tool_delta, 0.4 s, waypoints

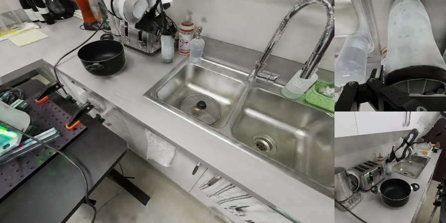R 1 334 787, 35 84 42, -76 0 64, 85. Camera 661, -1 79 62, 100 1 0

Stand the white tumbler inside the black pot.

R500500492500500500455
